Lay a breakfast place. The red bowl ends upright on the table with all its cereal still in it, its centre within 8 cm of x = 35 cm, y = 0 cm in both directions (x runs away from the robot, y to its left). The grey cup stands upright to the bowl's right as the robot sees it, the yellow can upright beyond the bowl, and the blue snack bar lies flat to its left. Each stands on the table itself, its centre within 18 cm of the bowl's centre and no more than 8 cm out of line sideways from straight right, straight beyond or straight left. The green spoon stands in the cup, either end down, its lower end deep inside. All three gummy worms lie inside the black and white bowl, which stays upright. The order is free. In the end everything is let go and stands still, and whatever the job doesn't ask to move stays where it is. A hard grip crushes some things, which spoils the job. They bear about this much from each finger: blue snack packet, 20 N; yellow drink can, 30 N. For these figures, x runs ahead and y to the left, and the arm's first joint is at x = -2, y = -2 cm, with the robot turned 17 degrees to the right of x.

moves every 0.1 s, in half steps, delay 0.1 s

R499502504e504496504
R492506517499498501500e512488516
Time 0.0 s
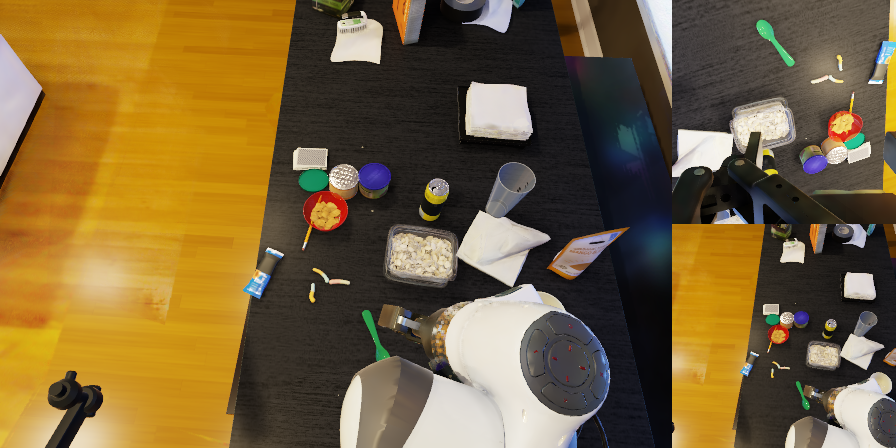C563 R529664297489595529406480529088e507608162

R485514538497496506500e526474537
R474526562496494510500e542458561
R462538590494494513500e556444593
R451552615491494516500e565436628
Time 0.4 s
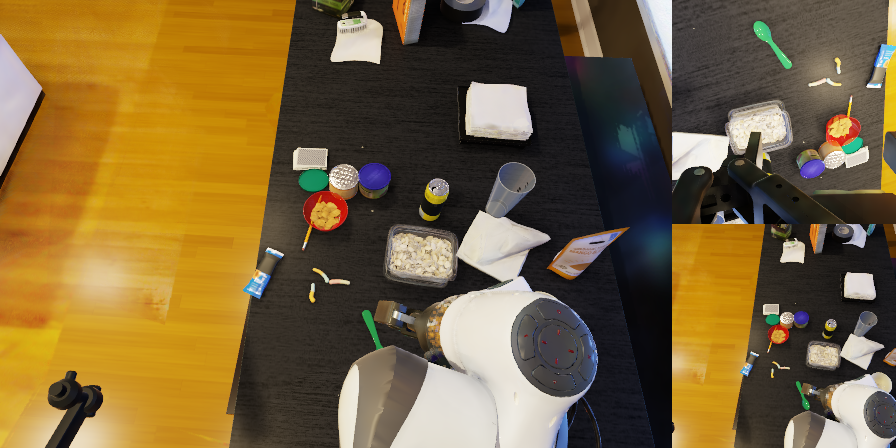C563 R527667301487595527406480527088e509605166

R439570634487496518500e567432659
R430592647484496518500e559436689
R421616655481498515500e546448713
R414640653479498511500e526466732
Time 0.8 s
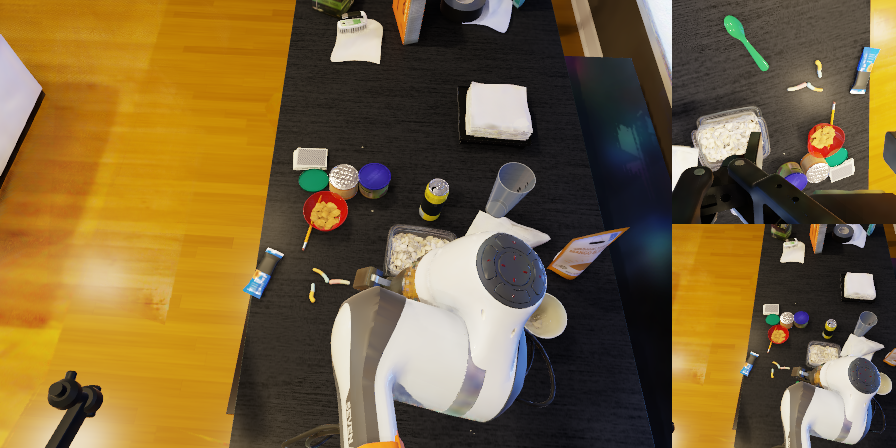C563 R518678316480596521406475525088e517598184

R408662651479500505500e502486741
R404682640480500498500e475510744
R405698627481502494500e451532738
R406708611484500488500e432554723
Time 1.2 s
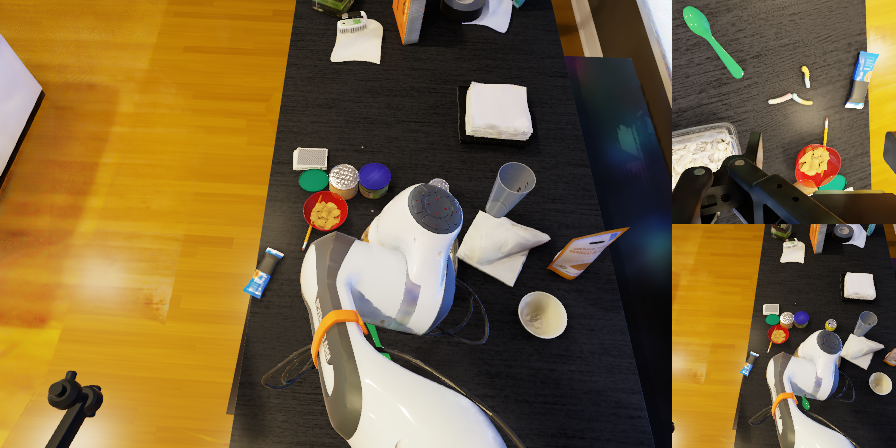C563 R507698332477597512406475525088e519594211

R409712596485500484500e414574704
R418708580489500479500e398588680
R433698566493498478500e389598653
R446682554496498478500e391600625
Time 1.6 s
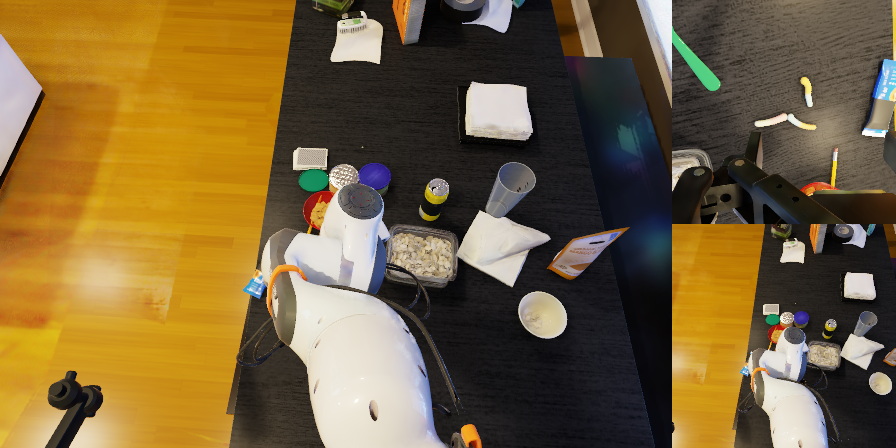C563 R491733343485599501404485524088e507603243

R458660543499498477500e399598598
R469632537502498480500e412588574
R478600531503498484500e429572552
R486562528504500490500e451552531
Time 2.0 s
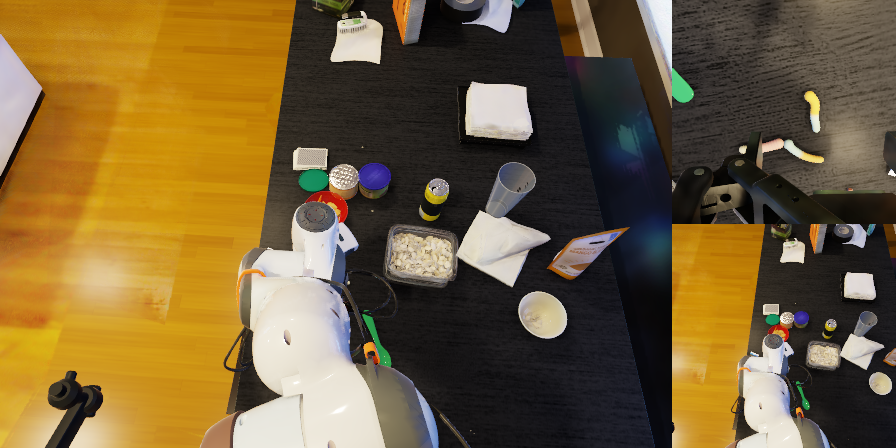C563 R484758346496600498402497521088e494616258

R494530524504502493500e470530516
R498506523504504498500
R501494520504506498500
R501492514504506501500
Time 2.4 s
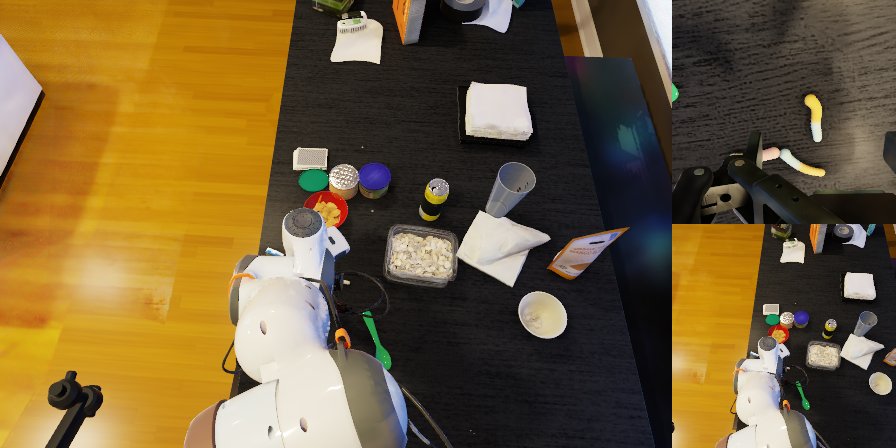C563 R483765348500600498402500519088e489621261

R501494511
R498496509
R497496506
R497498506
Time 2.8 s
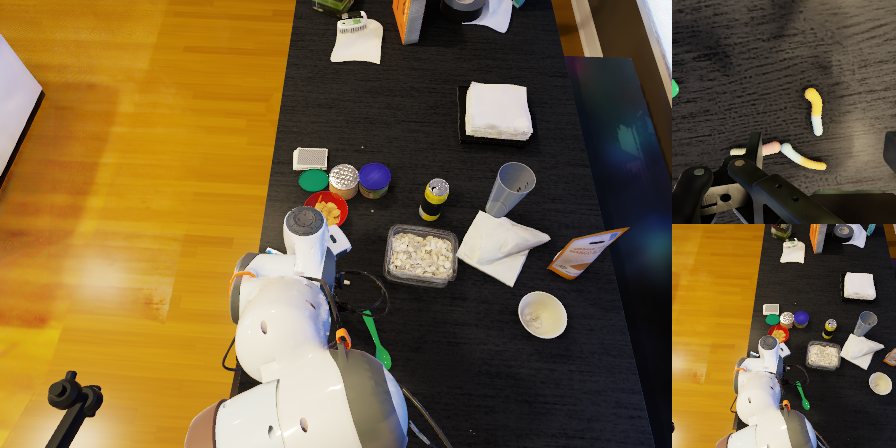C563 R483764349500600499402500521088e489621261

hold
hold
hold
hold
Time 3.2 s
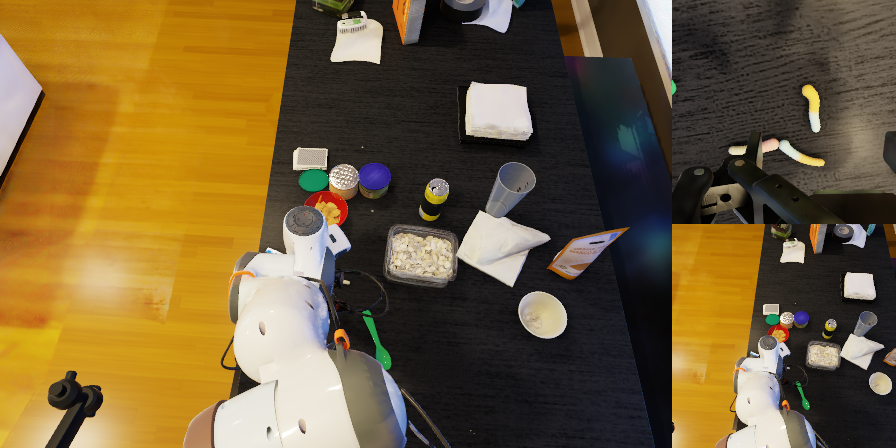C563 R483764349499600500402499522088e489621261

hold
R500508500499498499460
R500514500499498499460
R500518500499496499460
R499522501500496500460
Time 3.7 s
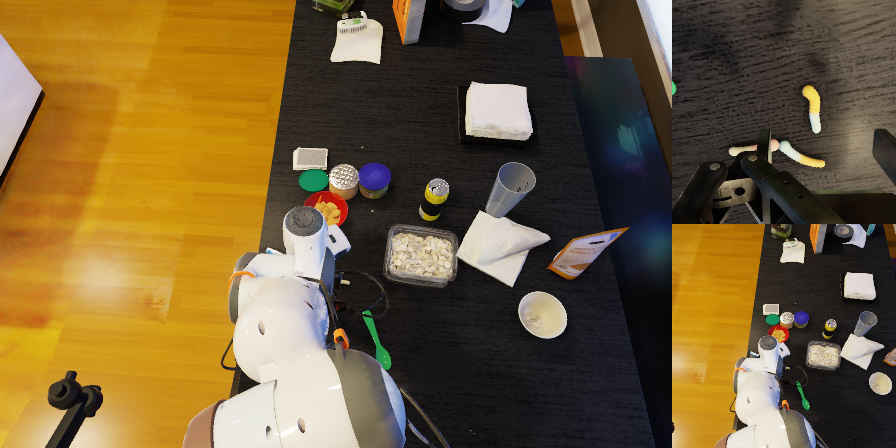C563 R483764349500600500402500522071e488622262

R497522503500496500468
R496524504500494500477
R493524505500494500486
R492524503500494500495
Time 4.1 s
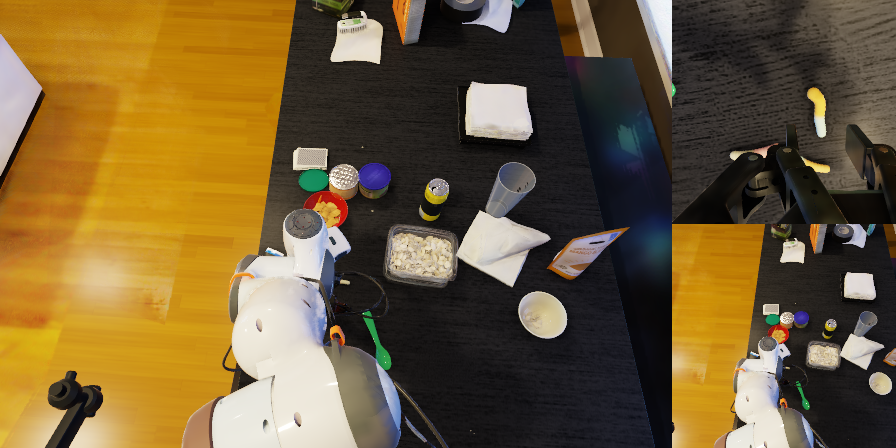C563 R484767349501600500402501522037e488623263

R492524503500492503500
R492524503500492503500
R492524503500492503500
R492524503500492503500
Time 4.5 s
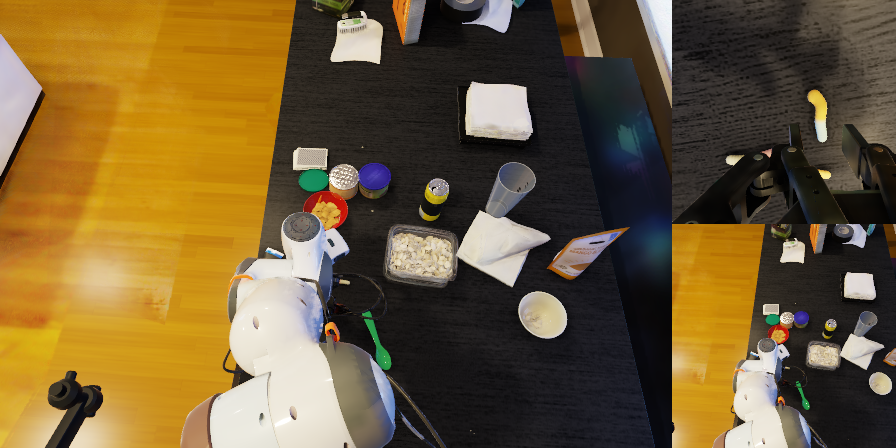C563 R483770350502600500402502521035e487625264

R493522505499492504500
R493522505499492504500
R495522503499494504500
R495524503499494504500
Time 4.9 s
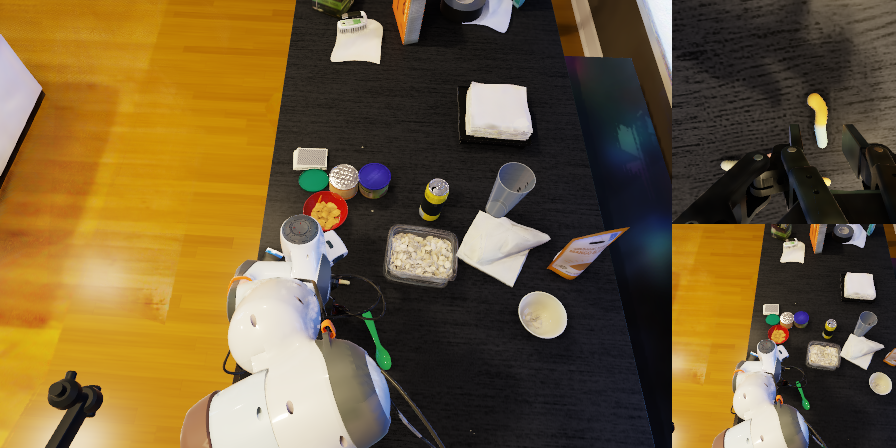C563 R483773350502600500402502520035e486627265

R495524503499494504500
R496520504499494504500
R496520504499494504500
R496522504499494504500
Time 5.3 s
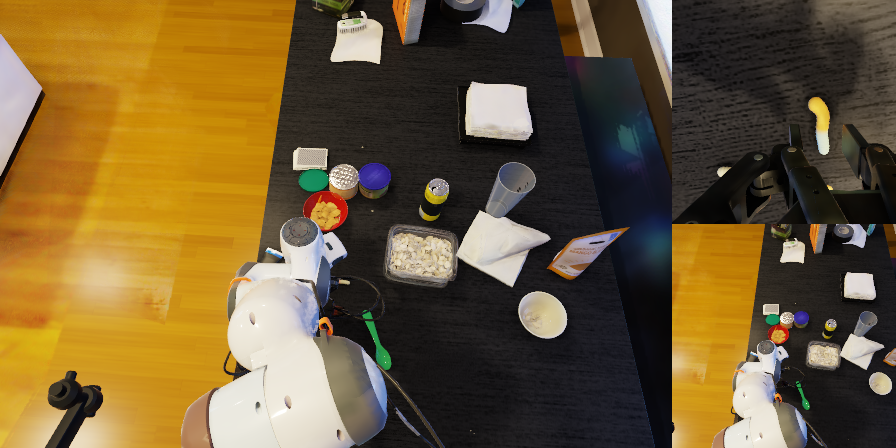C563 R483776350503600500402503520035e485629266

R495522503499494504500
R495524503500494506500
R495520503500494506500
R495520503500494506500
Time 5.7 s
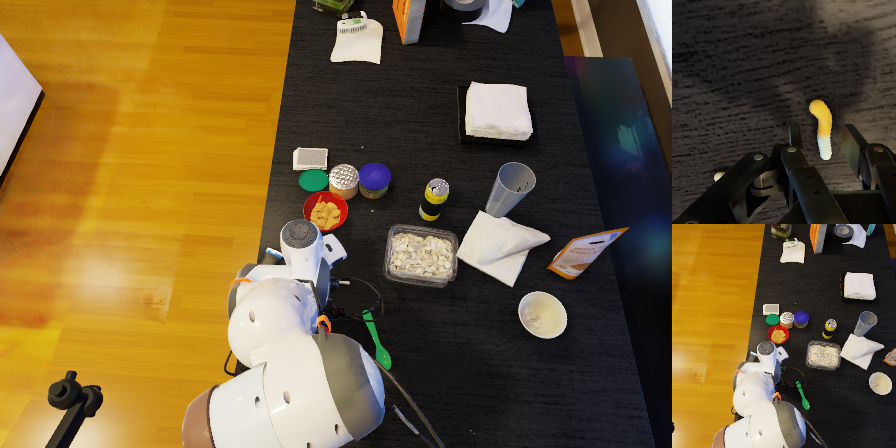C563 R483778350503600500402503520035e485631267

R495522503499494504500
R495522503497494506500
R493524505497494506500
R493520505499496504500
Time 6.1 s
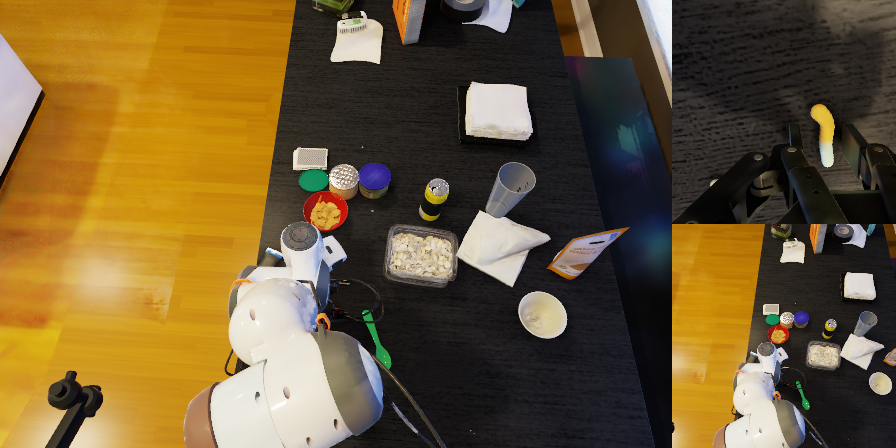C563 R483781350503600500402503519035e484632268

R495520503499496504500
R495526503499496504500
R496532502499496504500
R500500500500500500500
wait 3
R500500500500500500465
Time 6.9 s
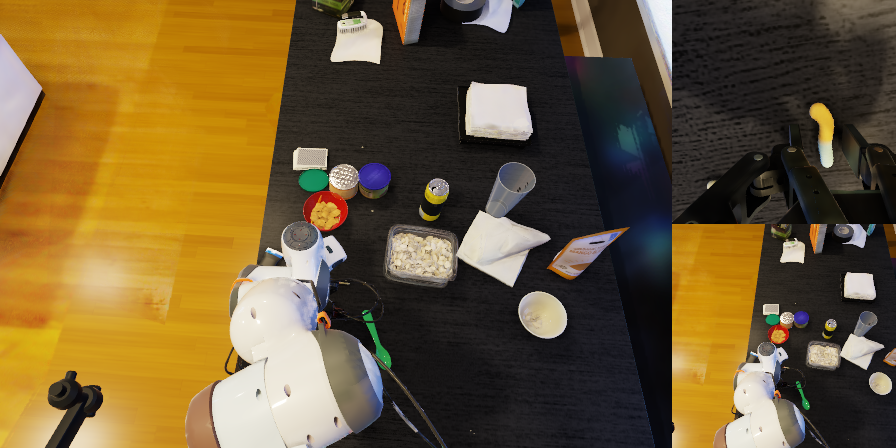C563 R483781350502600500402502520035e484633269

R500498500500500500465
R501498499500500500468
R500500497500500500477
R501498496500500500486
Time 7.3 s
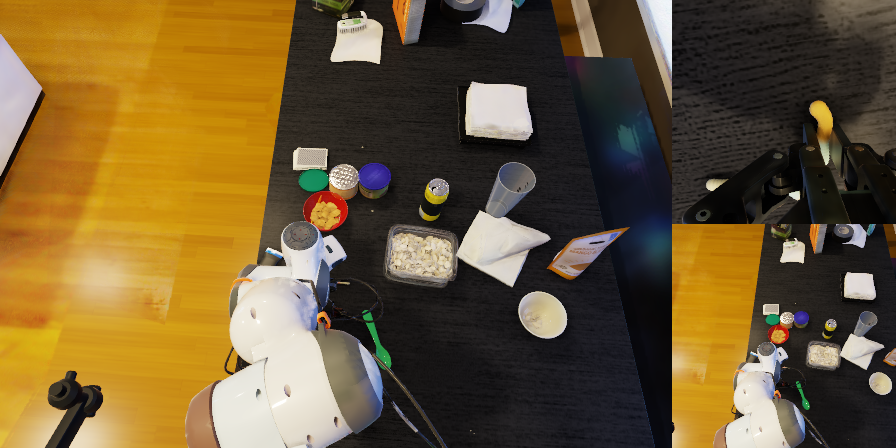C563 R483781351502600500402502520014e484633269

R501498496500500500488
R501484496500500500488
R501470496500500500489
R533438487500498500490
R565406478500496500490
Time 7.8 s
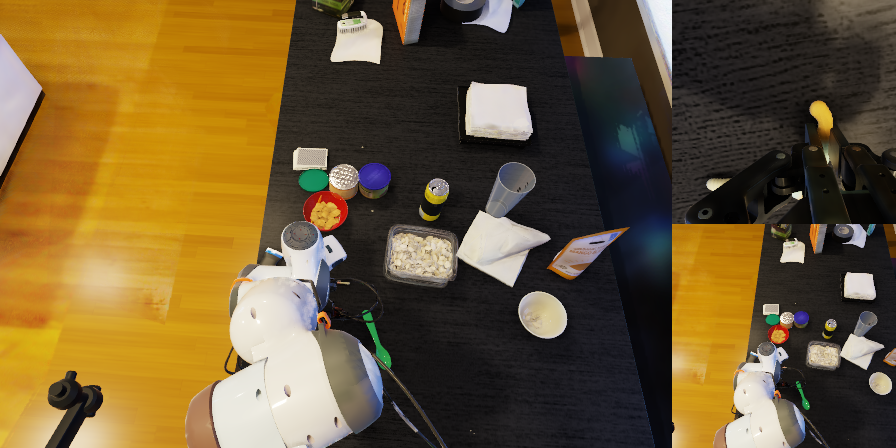C563 R483781351502600501402502520011e484633269

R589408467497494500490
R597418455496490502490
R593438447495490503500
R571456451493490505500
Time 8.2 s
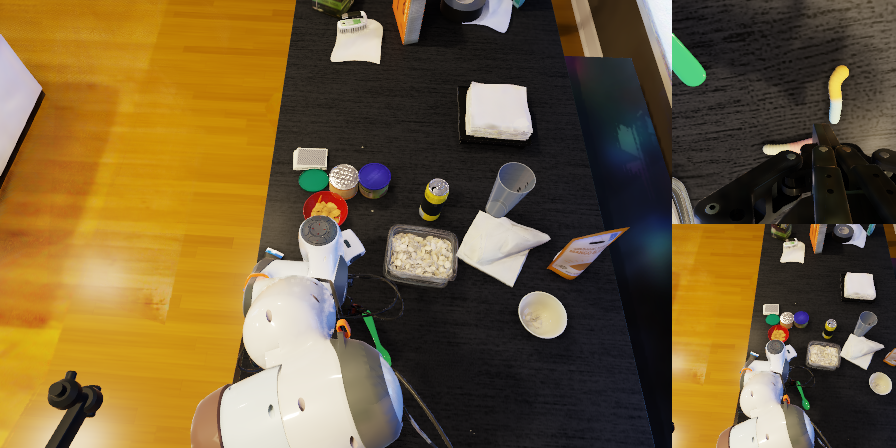C563 R493772351504600503402503521000e489626265

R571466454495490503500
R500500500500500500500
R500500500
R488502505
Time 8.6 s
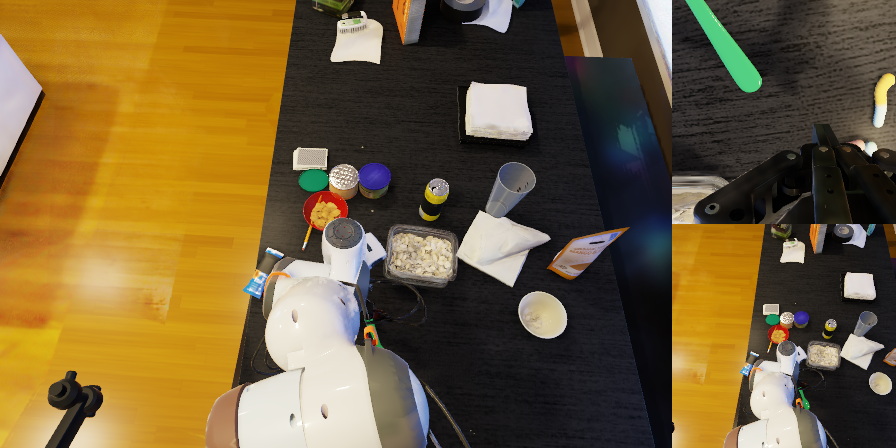C563 R504768347503600501402503521000e494621264

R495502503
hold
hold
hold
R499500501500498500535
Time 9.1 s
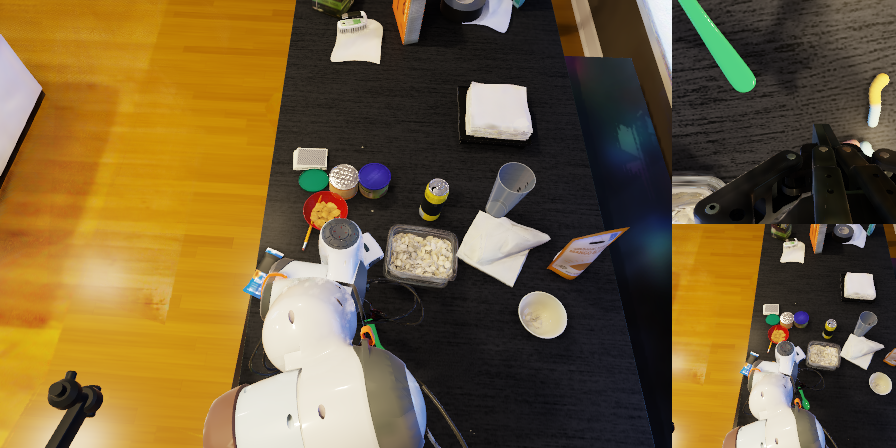C563 R503768347503600502402503521000e493621263

R499500501500498500535
R469502502499492501532
R438504503497484503524
R437504505497482503515
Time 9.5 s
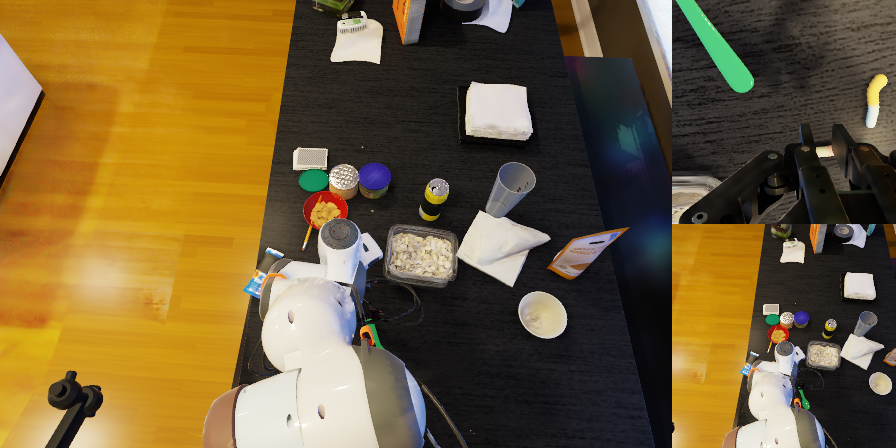C563 R501768347503600502402503519024e493622263

R437518505496480504507
R449530503496480504500
R459538504495480503500
R473532506495484503500
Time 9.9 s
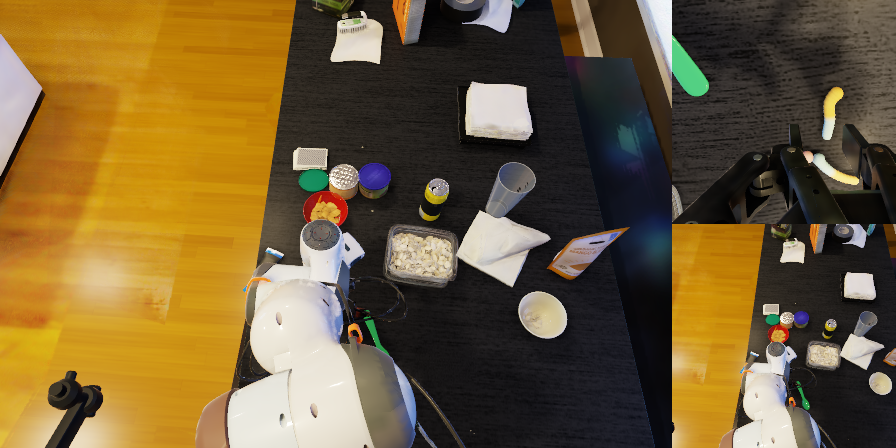C563 R491771347501600501401501512035e491623264

R486532509497488503500
R496530510497492503500
R500528508500494503500
R500526508500494503500
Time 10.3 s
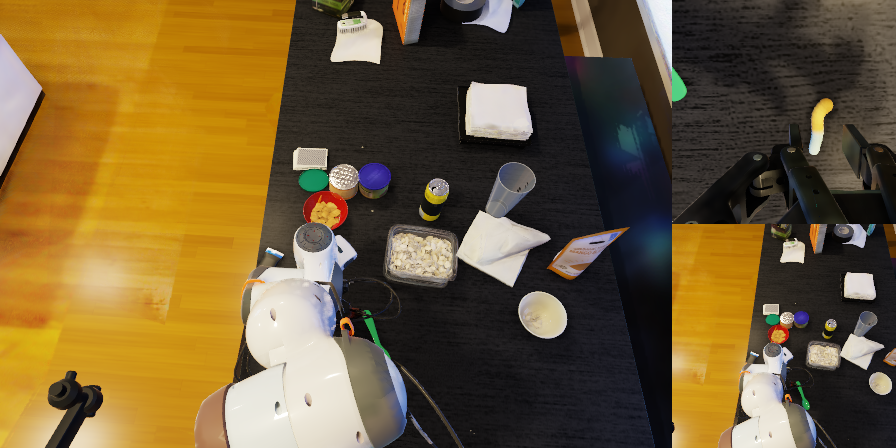C563 R488775346501600500400501508035e490626266

R498524509500494503500
R498522509499496504500
R498522509499496504500
R498520509499496504500
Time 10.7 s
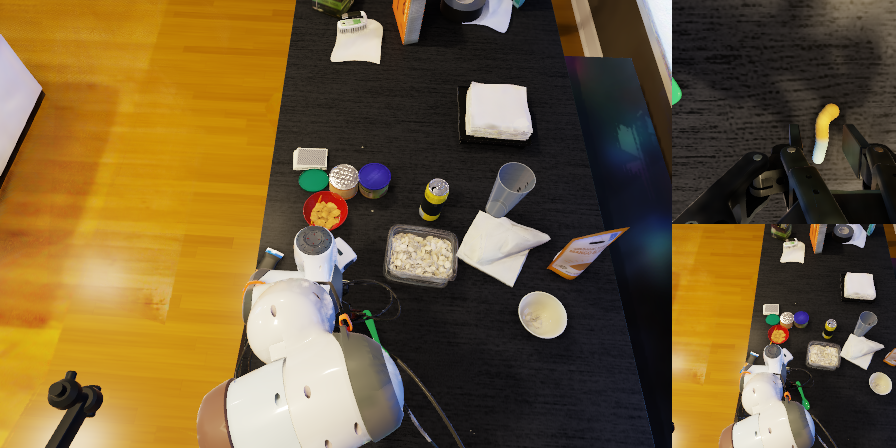C563 R489779346502600499400502507035e489628268

R498514509500496506500
R496510510500496506500
R495504509500496506500
R496502507
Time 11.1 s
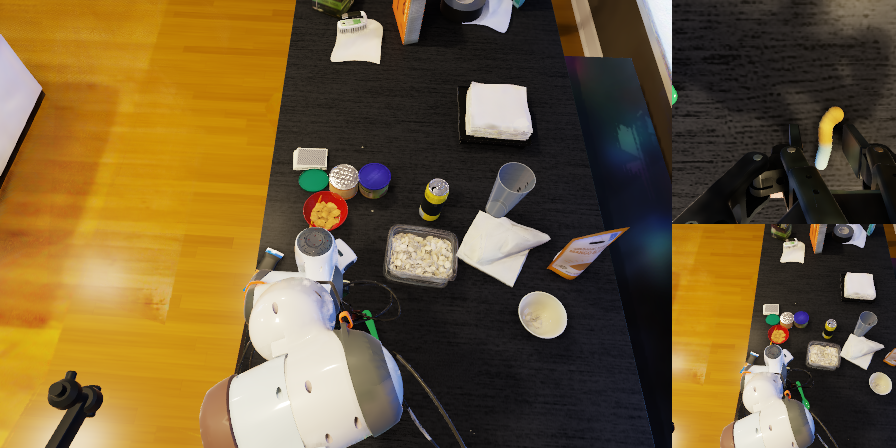C563 R489781346502600499400502507035e489630269

R495500506
R495502506
R497502506
R499502504
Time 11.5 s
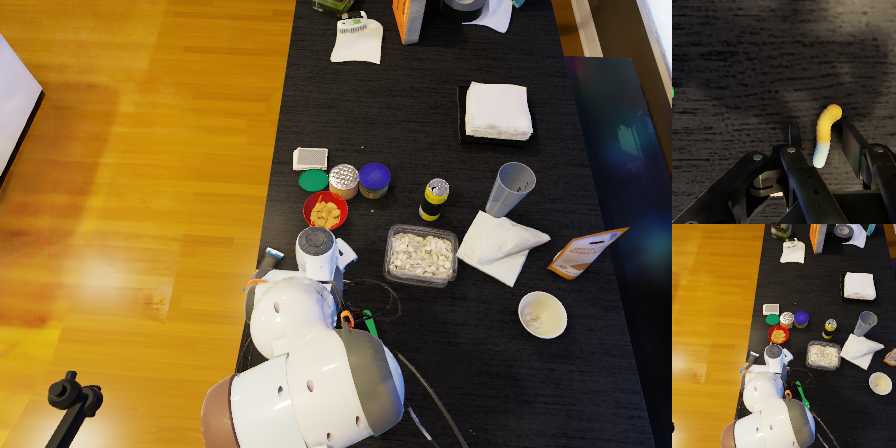C563 R489781347501600499400501506035e490630269

hold
hold
hold
hold
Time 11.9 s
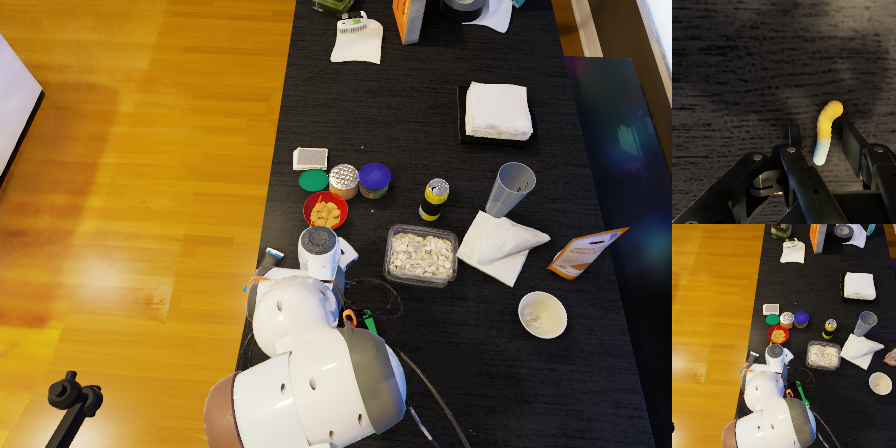C563 R489781348499600500400499505035e490630270

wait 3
R500498497500500500465
R500498497500500500465
R500496497500500500468
R500496497500500500477
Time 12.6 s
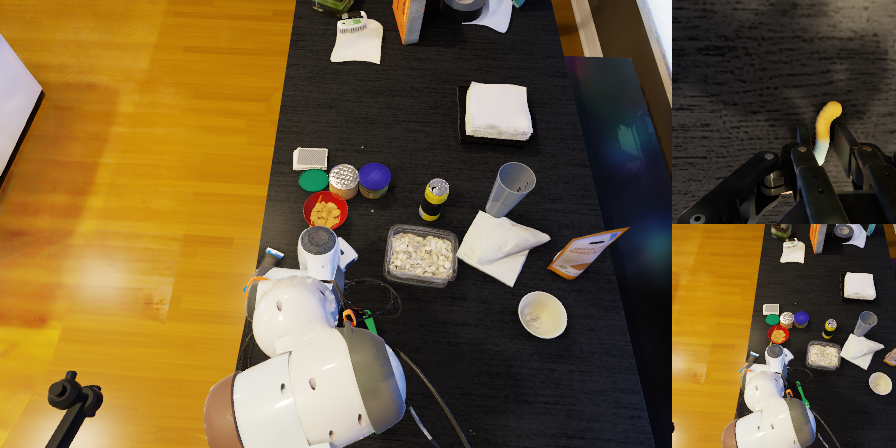C563 R489781348499600500400499505023e490631270

R500496497500500500486
R500496497500500500488
R500480497500500500488
R500466497500500500489
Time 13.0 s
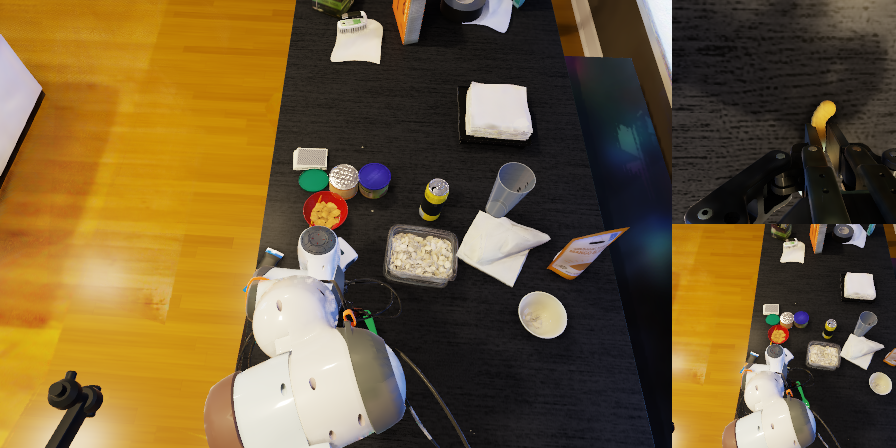C563 R489781348499600500400499505011e490631270

R525430496
R551394492
R578394482
R593406471
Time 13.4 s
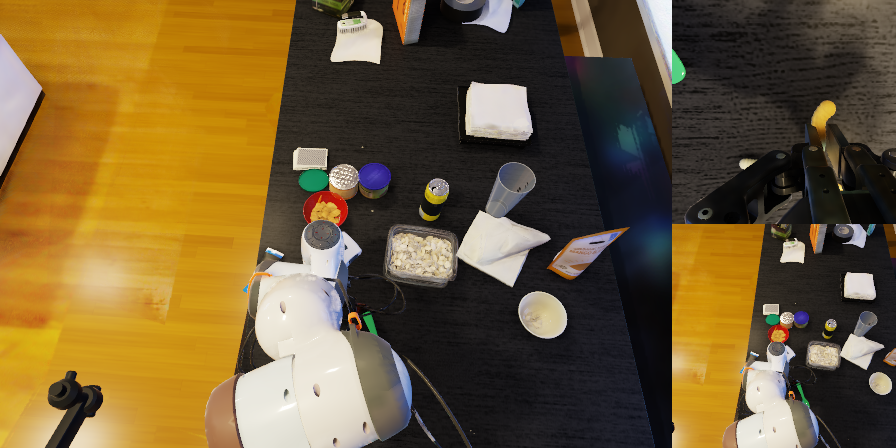C563 R491775350499600501400499506011e492627268

R598428462496496496490
R574454462496496496490
R576468463496494496490
R579474466497494497490
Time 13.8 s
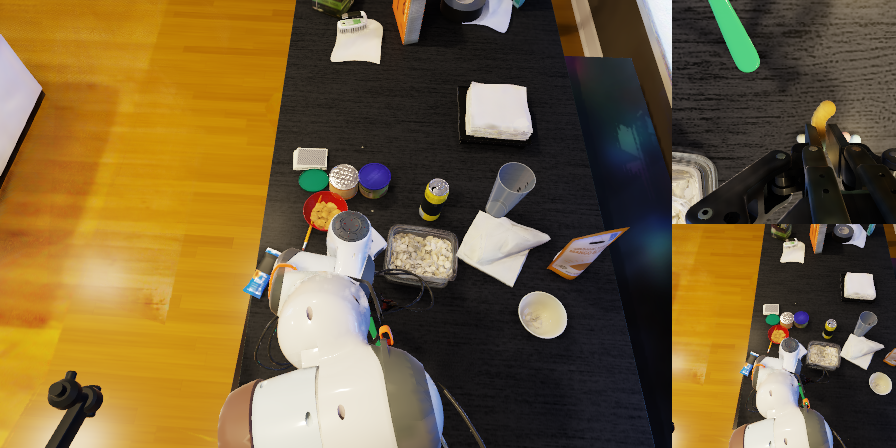C563 R504765349499600501400499507011e498620264

R593474468497494497490
R578474473
R581474476
R582476474
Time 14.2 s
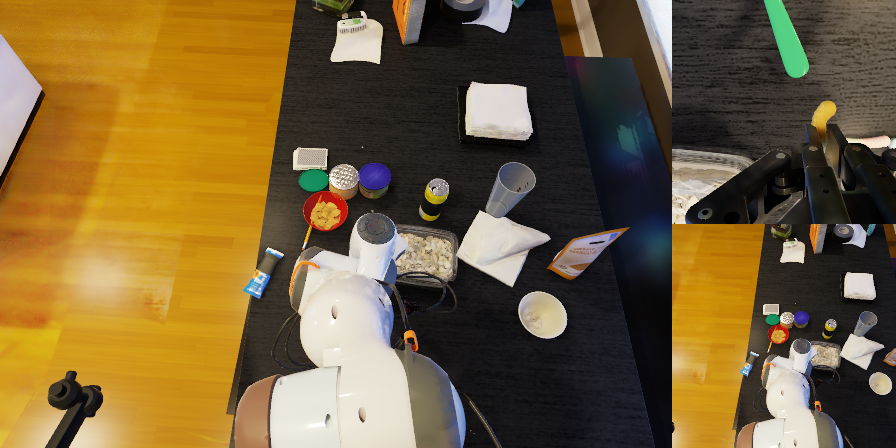C563 R516764347499600501400499506011e502618263

R592476472
R575478476
R578478476
R579480474497496497490
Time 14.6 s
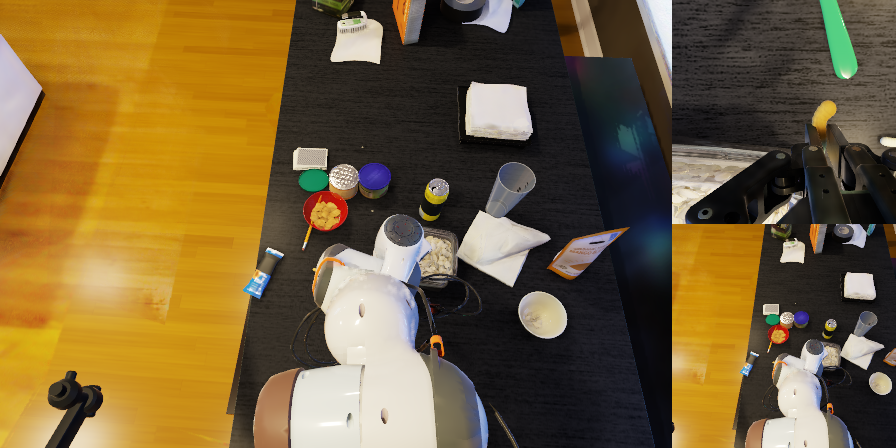C563 R526763346499600501400499505011e506617263

R589480472496494499490
R574480475496494499490
R576480475
R579478477
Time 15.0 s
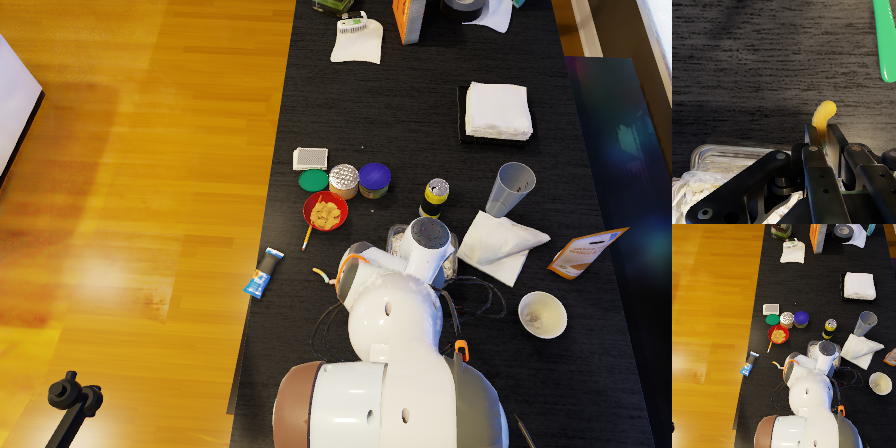C563 R539762344499600501400499504011e511617264

R588478477
R571480480
R574480483
R578480484
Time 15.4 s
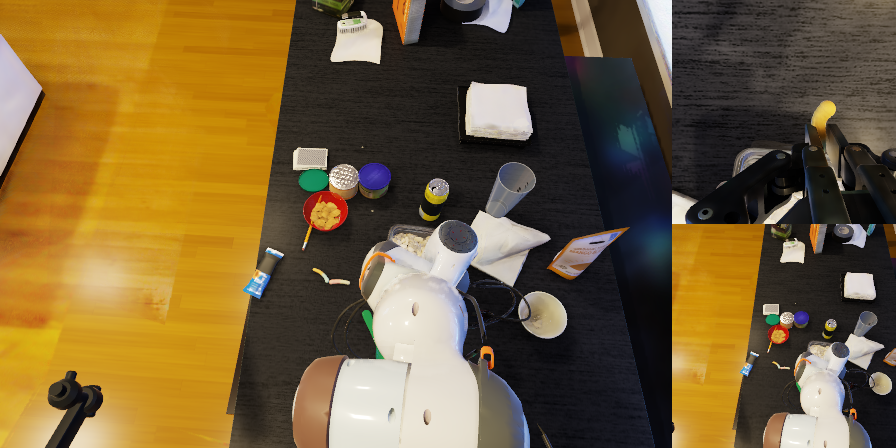C563 R550762342500600501400500504011e515617264

R588480485
R574482486
R579484487497496500490
R581486487496494499490
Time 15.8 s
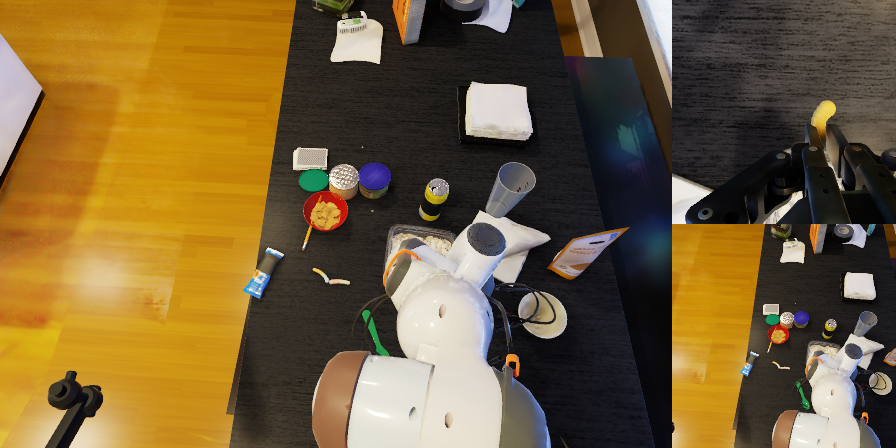C563 R562760340499600501400499504011e520617264

R591488488496494499490
R576490490
R582494490
R584498490497496497490
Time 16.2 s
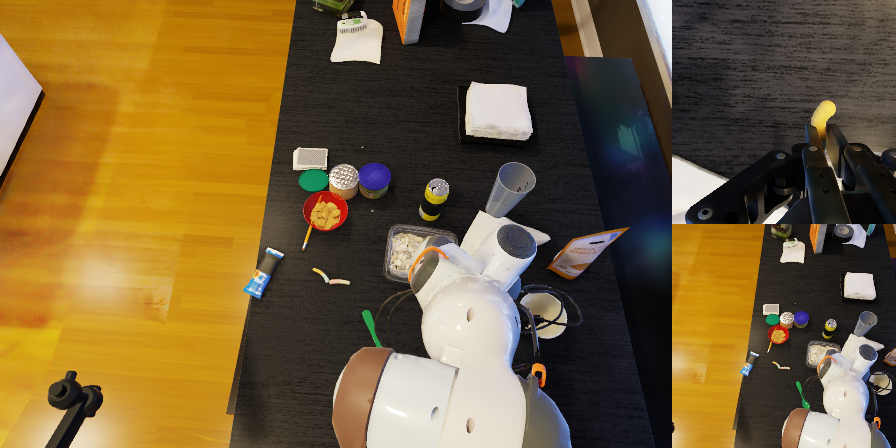C563 R572758339499600501400499503011e524617263

R596498489496496496490
R579500490496496496490
R583500491494498497490
R586500491496496499490
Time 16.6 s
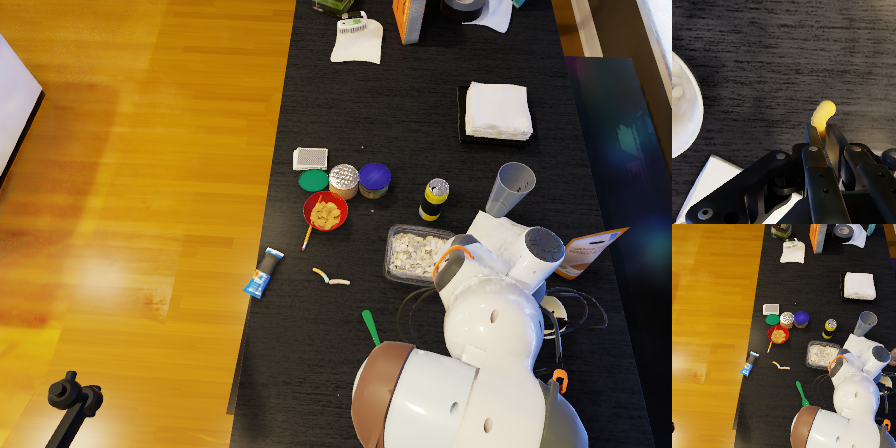C563 R585758337499600502400499502011e530618264

R597500490496496499490
R580500491
R583502491
R586504494
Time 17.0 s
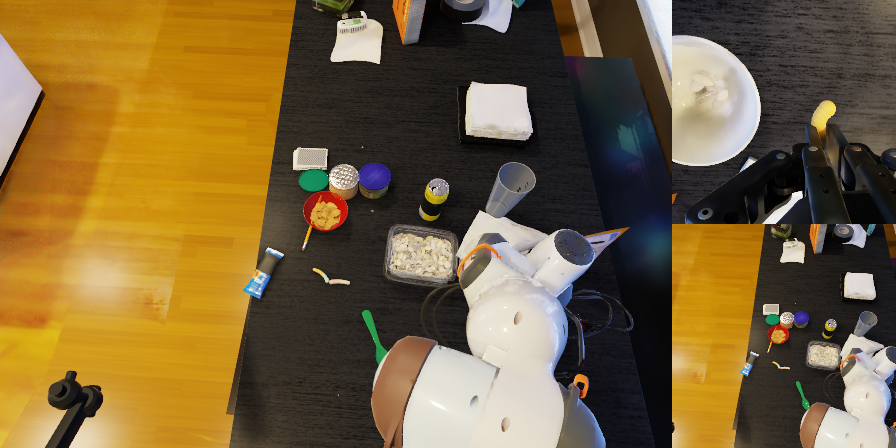C563 R596757336499600502400499501011e534620265

R595506493
R579506496
R580518494
R579528496
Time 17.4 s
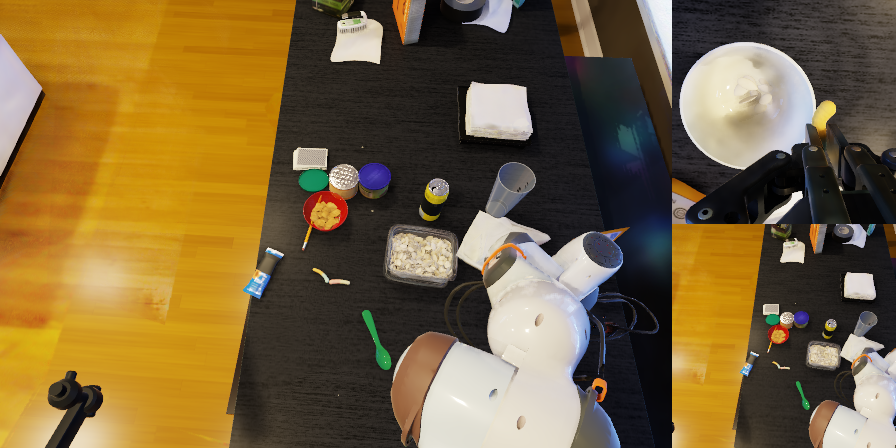C563 R609757334499600501400499501011e540624266

R579536496496496499490
R566534498
R543540503
R520544507
